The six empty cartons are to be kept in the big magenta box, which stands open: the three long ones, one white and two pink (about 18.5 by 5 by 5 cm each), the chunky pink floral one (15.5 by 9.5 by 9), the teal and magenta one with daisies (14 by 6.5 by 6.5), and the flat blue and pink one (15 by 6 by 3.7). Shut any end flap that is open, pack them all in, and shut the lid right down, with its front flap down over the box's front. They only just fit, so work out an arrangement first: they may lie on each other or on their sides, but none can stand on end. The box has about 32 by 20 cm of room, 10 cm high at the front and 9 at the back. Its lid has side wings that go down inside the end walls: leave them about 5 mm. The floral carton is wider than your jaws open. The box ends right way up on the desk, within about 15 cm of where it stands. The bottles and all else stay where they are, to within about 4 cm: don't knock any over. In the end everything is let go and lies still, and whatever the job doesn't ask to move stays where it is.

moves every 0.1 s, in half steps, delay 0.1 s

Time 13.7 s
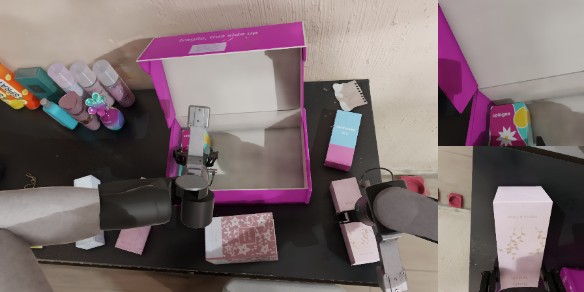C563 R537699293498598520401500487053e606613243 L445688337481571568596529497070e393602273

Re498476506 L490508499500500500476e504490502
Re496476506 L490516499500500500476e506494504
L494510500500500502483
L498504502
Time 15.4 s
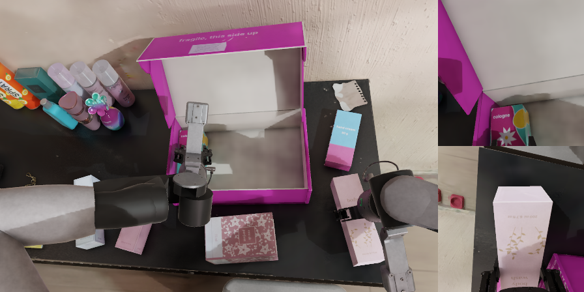C563 R535684292496598518401498487053e606604243 L445683336481571568596529497046e391598270

R470404526505492512490e495446494 L467460483495492488500
R467418531505494512504 L451462480491488483500
R455438533501492514500 L420466471490486479505
R449448536501492516490 L401470464490484477505
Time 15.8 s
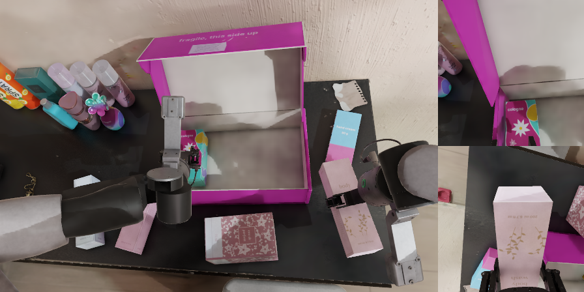C563 R527668296485597518402488481053e604596244 L436677332484577562598519502047e380597258

R440464543501494514490 L381484452488482479510
R434474551501494512504e458472545 L378494450488484479508
R425490562499496508500e441474563 L376504448487484481512
R428498576500500502490 L378510448489486483508
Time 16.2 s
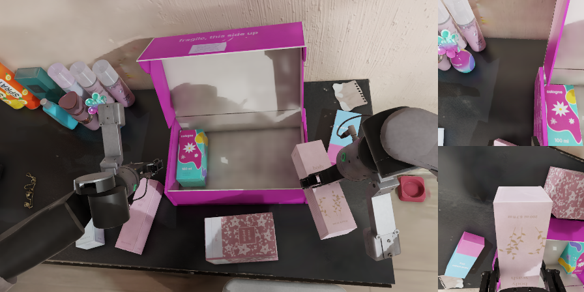C563 R514663306475595517405479478053e595592252 L411676321489585552599507510059e366606231

R429510587499508492490 L380516446491486485511
R434516595499514484504 L378522444491486487508
R451518590502518474500 L382528442489488489505e508538398
R467520582500522470490 L384534441489488491500e511516415
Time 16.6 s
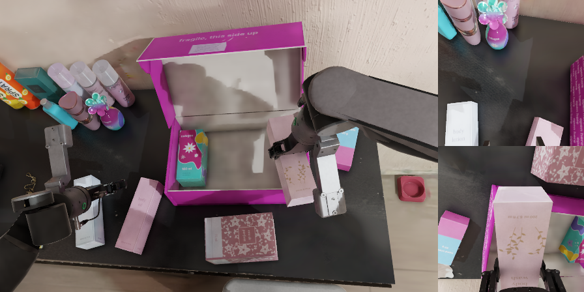C563 R502665324487597519402489487053e576589266 L388680310493589545599499516069e364618208

R481518563501522468490 L396538443488490497500
R490516549502522470504e384472523 L414538449490490499500
R496514530502516476500e405468508 L445528465492492499500
R504506522504512478490 L464522477492494499500e501482492
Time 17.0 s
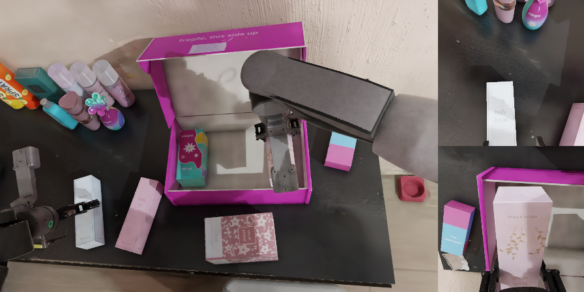C563 R499669333508598519400508501052e556586273 L371687301492592538597500522069e365620198

R505504510503508486490 L485512491e498480500
R502502504502502496504 L492504497
R504500502
R504500502500500500490
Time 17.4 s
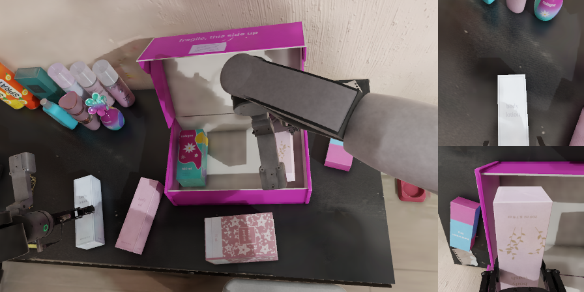C563 R499669334514597520401514504053e550585273 L369689299491593535597500523069e365618197

hold
R502500502500500500504
hold
R502500502500500498490
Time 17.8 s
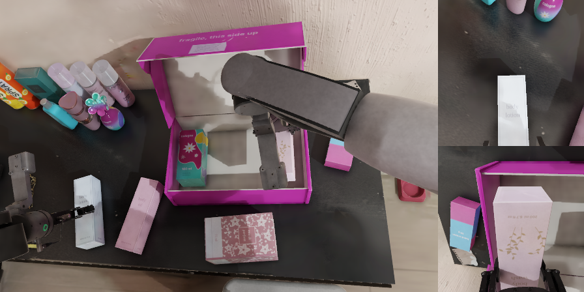C563 R499669334514597520401514504052e550585273 L369689300491593536597500523069e365618197

hold
R500500500500500500504
hold
R500500500500500500490
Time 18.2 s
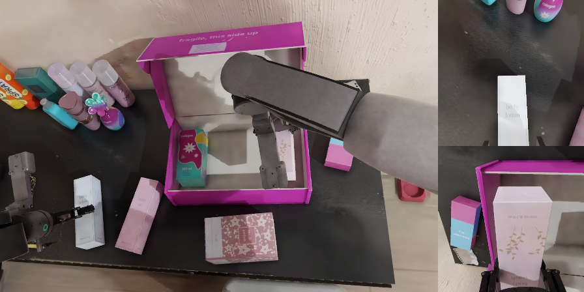C563 R499669335515597520401514504052e550585273 L369689300491593536597500523069e365618197

hold
R498500498500500500504
R500516498 L500512506
R500530496502500498490 L499522510
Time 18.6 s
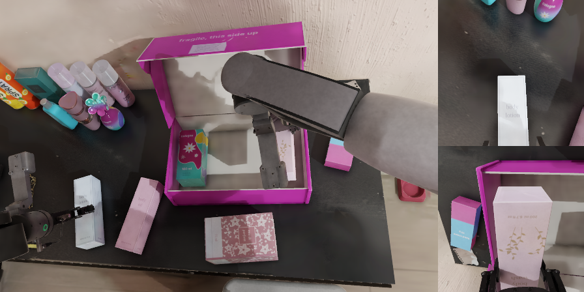C563 R499670335514597521401514504053e549585273 L369689301491593536597500523070e365618198

R502552496 L499538512
R500564496500500500504e484512505 L497546514
R500572496e481518507 L497542510
R504570498498500498490 L498532506e494482522
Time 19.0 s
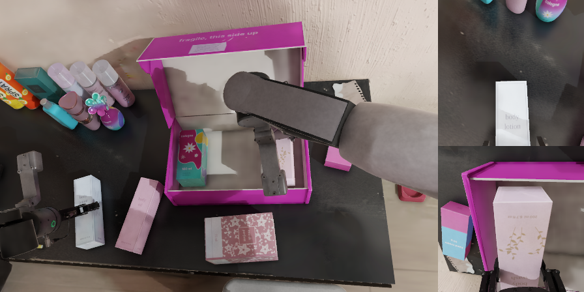C563 R499681334515597521401514504052e548589275 L368696304491593536597500523070e364616202

R502570498 L500518504500502500491e497486514
R500570498500502500504 L498510498498502502491
R500556498 L498506498498500500476
R500544498500500498490 L500504500500500500481
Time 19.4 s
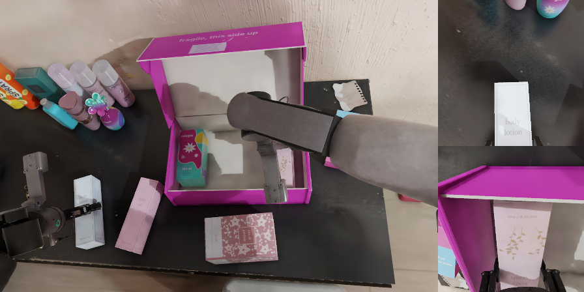C563 R499694334515597521401514504052e546594276 L368699304491593536597500522055e364615204

R500522500 L500504498500500500488
R498508500500500500504e506518502 L500504496500500500494
R500500502500500502514e510514503 L502504496498500500494
R500502500498502502509 L502504496498500500494
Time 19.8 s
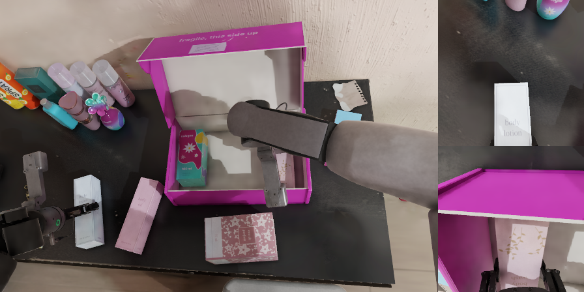C563 R499697334515596521401515504055e546597277 L368699305491593537597500523050e363615204

R500484500500502500506 L500504496498500500504
R498468500 L500504496
R496460502 L500504496
R496464502 L500504496
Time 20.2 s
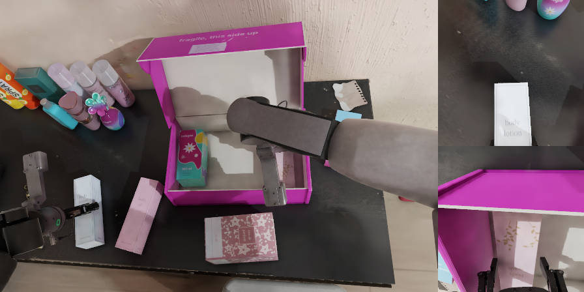C563 R499692334516596521401515505061e546596277 L368699305491593537597500523050e363615204

R480478498500500500486 L500504496
R468488497500500500486 L500504496
R454494494500498500475 L500504496
R450494494500500500482 L500504496
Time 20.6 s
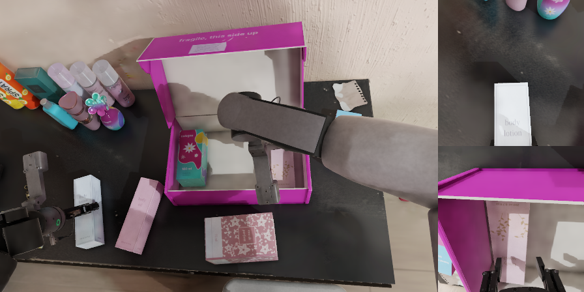C563 R494689333516596521401515504043e543595276 L368699305491593537597500523050e363615204

R452500494500500502487 L500504496
R458504497500500502495 L500504496
R476516496 L500504496
R490524497 L500504496
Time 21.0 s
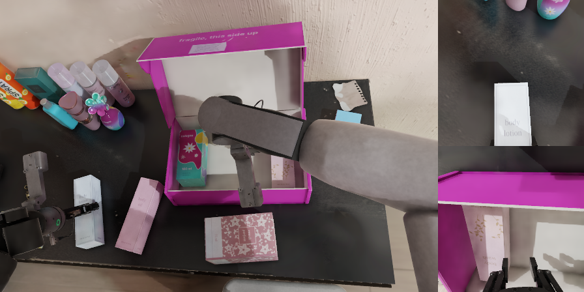C563 R486690332515597521401515504030e538597276 L368699305491593537597500523050e363615204

R500534500 L500504496
R502538500 L500504496
R508530499 L500504496
R514520499 L500504496
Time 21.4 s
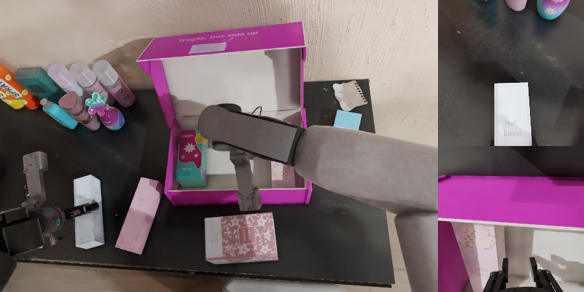C563 R486696332515597521401515504030e537599277 L368699305491593537597500523050e363615204

R520510500 L500504496
R526504500 L500504496
R526500500 L500504496
R526498502 L500504496
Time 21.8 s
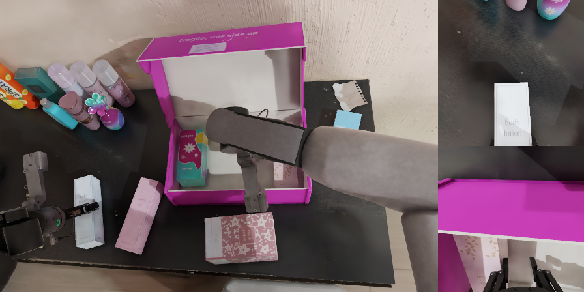C563 R490698332515597521401515504030e539600277 L368699305491593537597500523050e363615204

R516500501e518506501 L500504496
R508500503e510510503 L500504496
L500504496
L500504496
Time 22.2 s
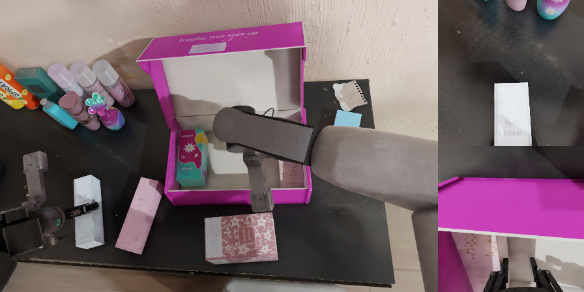C563 R492698332515597521401514504030e542600277 L368699305491593537597500523050e363615204

L500504496
L500504496
L500504496
L500504496
L500504496
L500504496
L500504496
L500504496
L500504496
R495500512 L500504496
R492500521502500498500 L500504496
R493500540510498499500 L500504496
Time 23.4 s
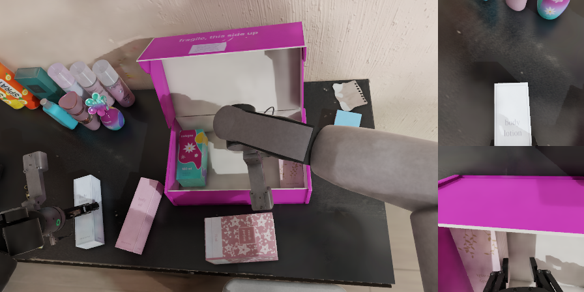C563 R491698334515596522401515505030e541601277 L368699305491593537597500523050e363615204

R496500552516496499500 L500504496
R500500552516498499500 L500504496
R500502548514498499500 L500504496
R504502528510498501500e508520503 L502488496
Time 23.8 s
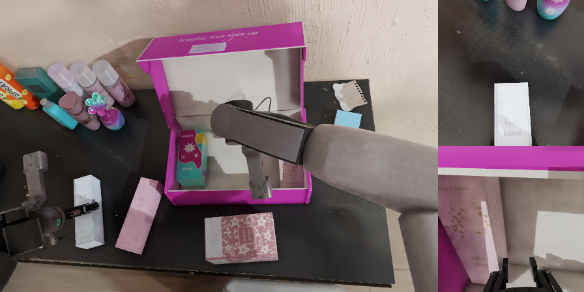C563 R491697345516593533401515504030e539603278 L368699305491593537597500523050e364615204

R509502511e518518503 L502472496
R506504498 L512452505
R504502498 L523438516
R496494498 L554426522512522503500
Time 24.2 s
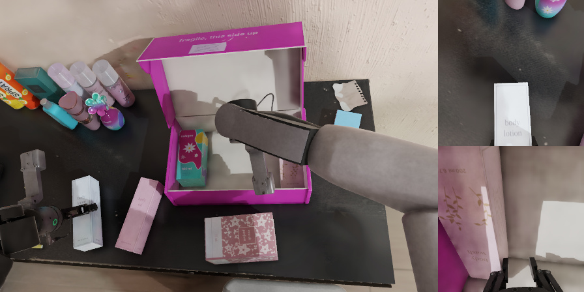C563 R493697346515593535401514505030e540604278 L371693303492594534597500523050e364615203

R488488499 L576418528518544505500
R486472499 L598418530520552506500e501490492
R490458499 L608418533519554508500e498482506
R496450498502508504500e516482499 L616430531517556509500
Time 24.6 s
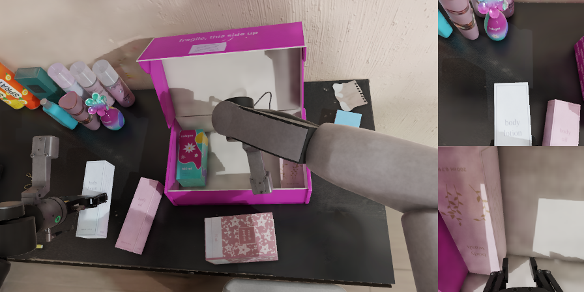C563 R491693346515593534401515505030e541603278 L389678309502589546599504488050e364614203

R503450492502516506500e524480498 L620434534517554509500
R518448477503524514500 L623440538519554508500
R533442469505530516500 L627442542519556510500
R564440455505538518513 L627450542519554510500
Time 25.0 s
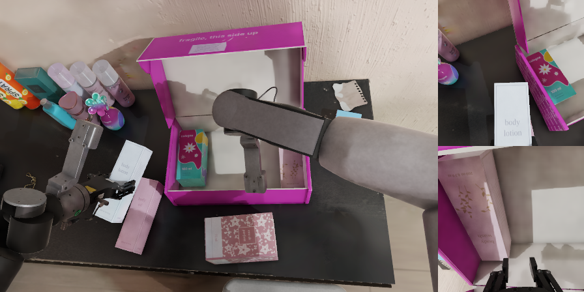C563 R495683342514593534403507522030e550597276 L413668315516584552587513452050e363612212

R577440444504540520513 L631454545519554510500
R595450441503538518521e608436455 L631464547519554512500
R599460444503536516514e599440446 L630470551519554512500
R600476460505530508517 L630484555517554513500
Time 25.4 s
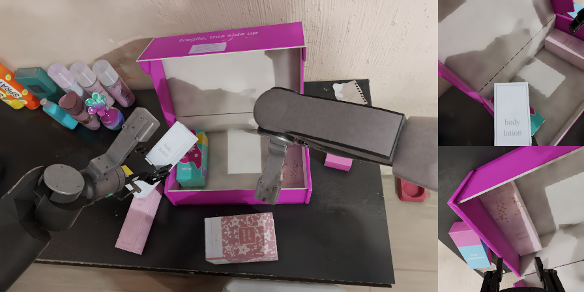C563 R512674330511594532413493549053e569589270 L439661324529580553561527426050e365609230

R589492469504522506510 L628494556515554515500e539502617
R572510482502512502512 L618510556513550515500e547510612
R563518493500508500508e530486474 L612520555511546511500
R550530504498500496506e509486489 L588534553507540513500
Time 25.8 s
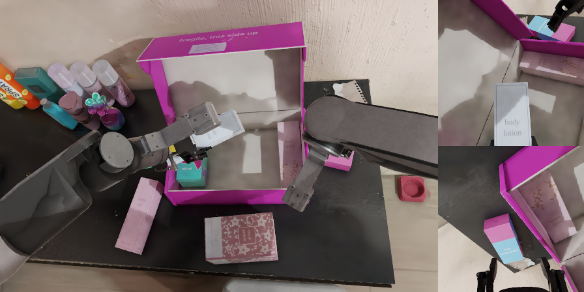C563 R527675326512594532419490558067e581586263 L462664334539579548528540412050e373608251

R547534516501496492500 L572540552505536514500
R536548531501488486500 L552548550503528514500
R527560540497480482500 L542550546501524514500
R513562543496472480500 L523542534499518512500
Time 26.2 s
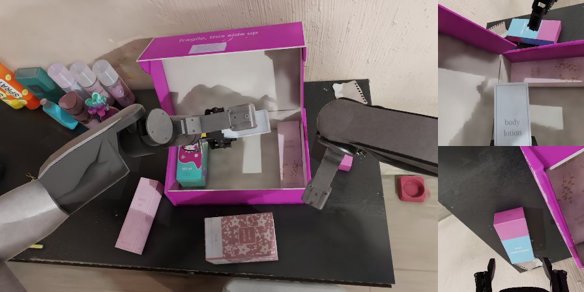C563 R535683332518593534414498551069e579586264 L473674344540583540503542409050e383608265

R505558543498470478500 L512530523497514510500
R500542528497476482500 L505512514498506504500
R497526514497480486500 L505496508
R497510508500488494500e498514506 L506490504
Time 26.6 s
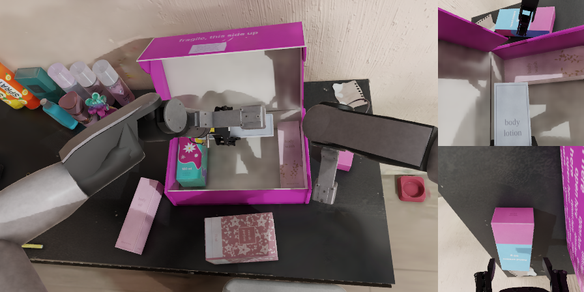C563 R535692338523590536407511534069e573590269 L474679346538585536497540408050e388608269

R498504502e506512500 L506490502
R500504496 L506490502
L506490502
L506492502
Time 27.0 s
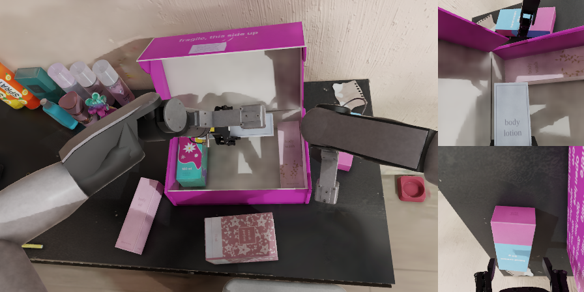C563 R535692339523590537406511533069e573591269 L474679346538585536497540408050e388608269

L504494502
L502496500
hold
hold
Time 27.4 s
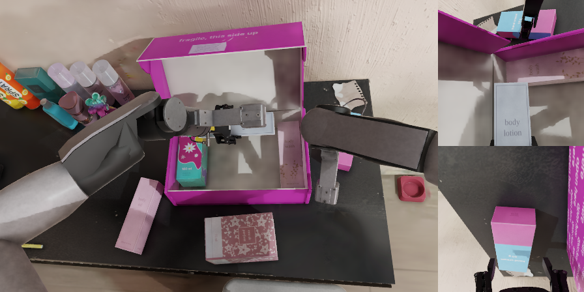C563 R535692339523590537406511533069e573591269 L475678346539585536497540409050e388608270

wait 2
L500512500502500500500
L502524498504500500500
L500546494
L498558494
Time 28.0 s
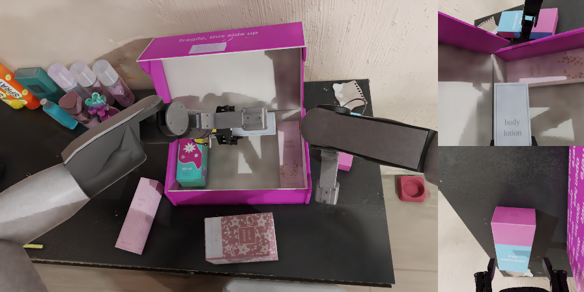C563 R535692339523590537406511533069e573591269 L475682346539584538497543410050e388610270

L496564496
L498564496
L498552496
L498540496
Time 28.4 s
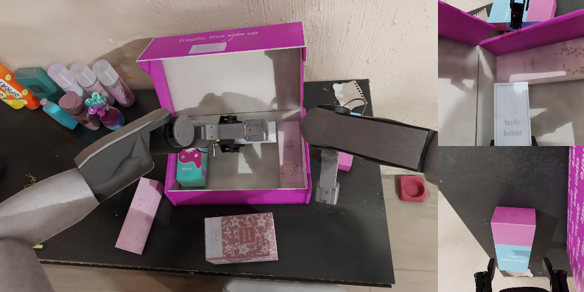C563 R535692339523590537406511533069e573591269 L475693346539584538497542409050e389613270

L498522500
L498512498
L500504500500500500514
L500504500500500500510
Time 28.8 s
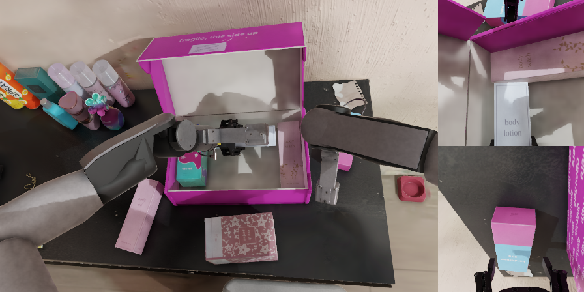C563 R535692339523590537406511533069e573591269 L475695346539584538497542409052e390615271

L500504500500500500507
hold
hold
hold
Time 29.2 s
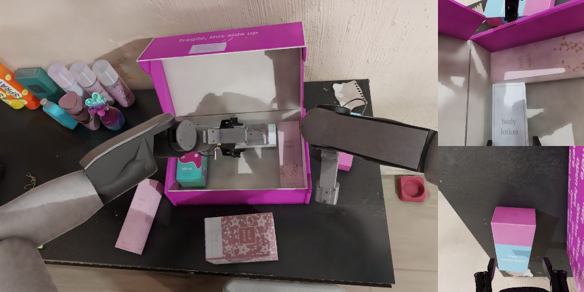C563 R535692339523590537406511533069e573591269 L475695346539584538497542409059e390615270

L500484498
L500466498
L500456500
L498458504500496500500
L485466493494484496500
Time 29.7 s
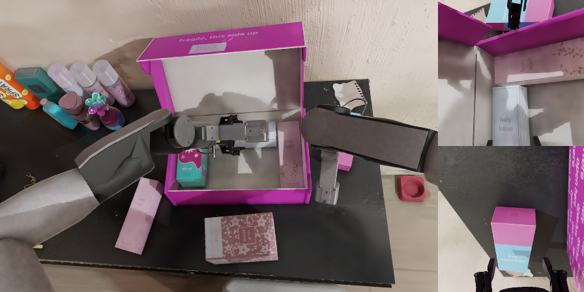C563 R535692339523590537406511533069e573591269 L475689346538584537497542409059e388613269

L475468486491474491500
L448464468487464489500
L430458450485458489500
L405456436485452489500
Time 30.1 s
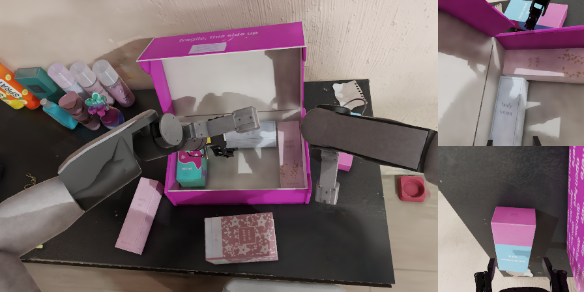C563 R535692339523590537406511533069e573591269 L466682339535585538523532408059e381612261

L396456425483450487500
L386466421483452489507
L384472420485452489507
L384484418485452491508
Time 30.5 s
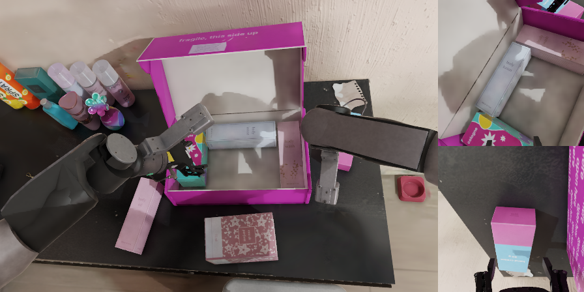C563 R535692339523590537406511533069e573591269 L444675324529587538556517419065e369612241

L382494418485452493500
L384508416484452495500
L384518416484452495500
L396532423486454495500
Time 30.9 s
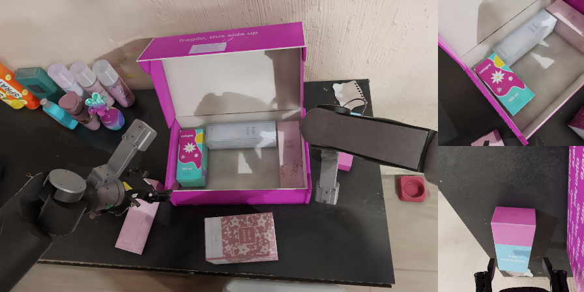C563 R535692339523590537406511533069e573591269 L422676307521590537581505441068e363610218

L405544430488456497500
L432550444490462497500
L449552458492466499500e507470464
L474540476494476500500e503474490
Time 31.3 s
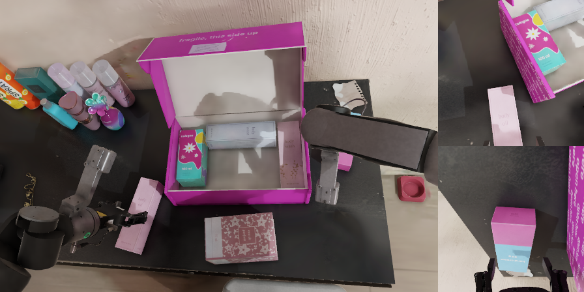C563 R535692339523590537406511533069e573591269 L407685297513592537594500466068e364607203

L485530485496484502500
L496514496498492500500
L502506496
hold
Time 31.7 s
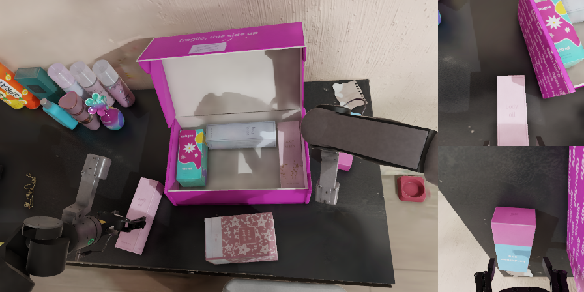C563 R535692339523590537406511533069e573591269 L405689295510593536596500473068e364605203

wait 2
L502512504
L503524510
L505536516
L505544518
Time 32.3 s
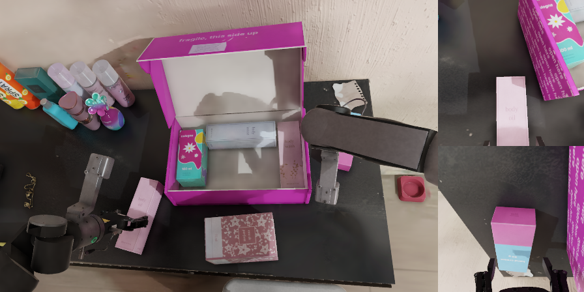C563 R535692339523590537406511533069e573591269 L406693297510593536596500473068e363606206

L505540514
L505532510
L502516506500502500492
L500508502500502500492
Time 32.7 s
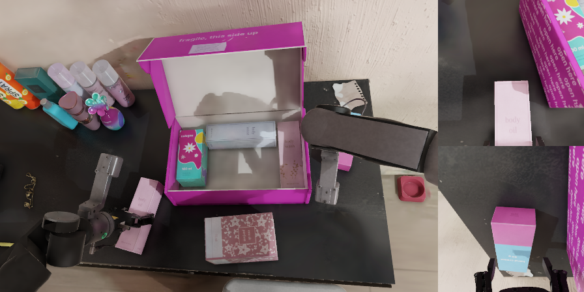C563 R535692339523590537406511533069e573591269 L407699300510593535596500472066e363607211

L500504502500500500477
L502504502500500500481
L502500502502500500488
L500500500500500500494
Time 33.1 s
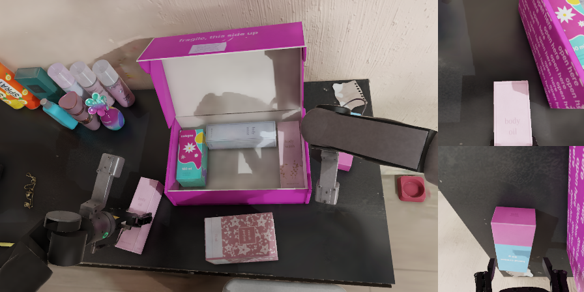C563 R535692339523590537406511533069e573591269 L407699300510593536596500472050e363608212

L500500498500500500494
L500500500500500500494
L500486500500500500504
L500470500
L499442512506502498500
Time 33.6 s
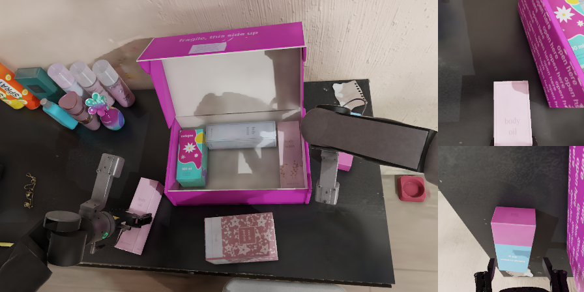C563 R535692339523590537406511533069e573591269 L407697299510593535596500472050e363607210

L498424522512504495500
L505406533521508494500
L513398541524514496500
L531402545524520498500
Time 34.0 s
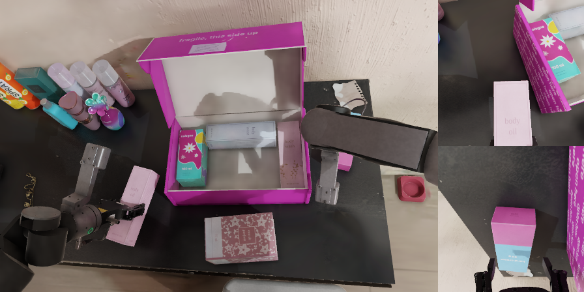C563 R535692339523590537406511533069e573591269 L408681305517588544594499466050e363606206

L540410547522522502500
L558422547522526506500
L572432550521532508500e496504550
L590448547519538510500e496508572
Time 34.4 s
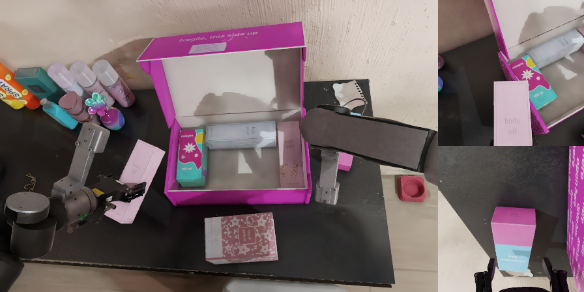C563 R535692339523590537406511533069e573591269 L419665314523582553586509450050e363608211

L599462546517542513500
L617480546515548517500
L627488548513552519500
L635506543510556521500
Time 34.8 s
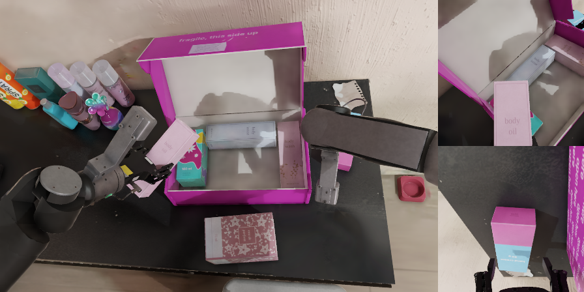C563 R535692339523590537406511533069e573591269 L440661323530580552563525426050e365612230

L635520543510558521500
L628540532504560520500
L618548530502558522500
L588552523502550520500
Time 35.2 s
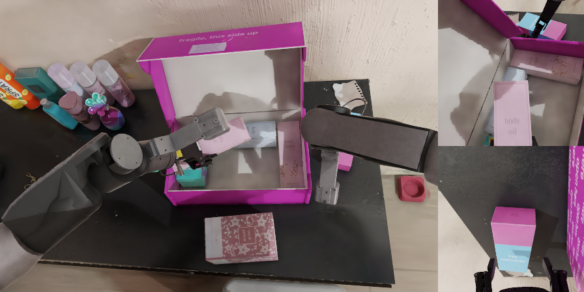C563 R535692339523590537406511533069e573591269 L465668330537583542523536409050e374615252

L569552516503546516500
L535546511501530512500
L518538505499518508500
L506520504500508504500
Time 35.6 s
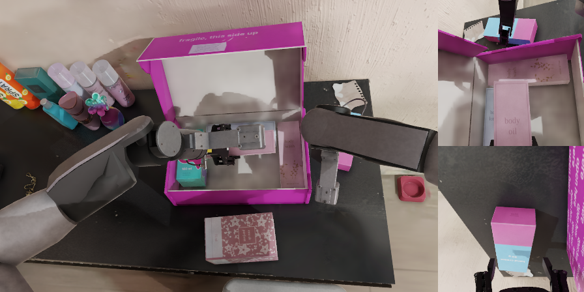C563 R535692339523590537406511533069e573591269 L474678332538586534498538407050e381615263

L504506502e504510502
Le500510500
hold
hold
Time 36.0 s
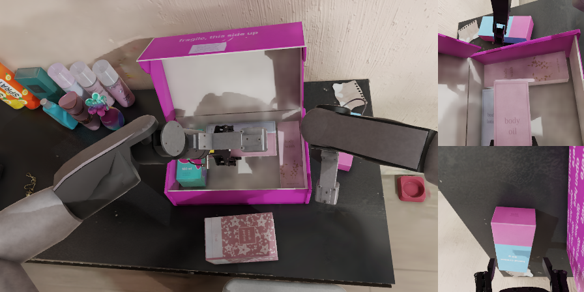C563 R535692339523590537406511533069e573592269 L474679332538586533496537407050e382616264

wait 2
R507508507 L498510500502500498500
R515516511 L496522500
R519522512 L496544496
R517522509 L498556498
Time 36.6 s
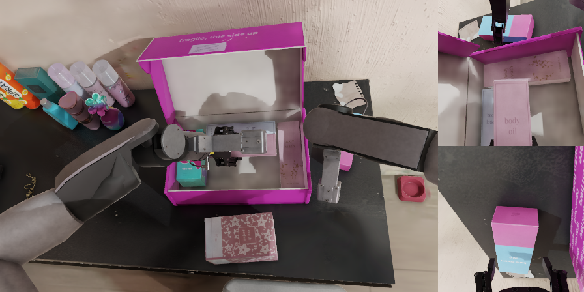C563 R537695340523590537406511532069e573593270 L474682333539585535497539408050e382618263

R515522507e510528503 L498564496
R515522507e512530501 L500562496
R510524505500502504500 L500550496
R505520506501502508500 L500538496
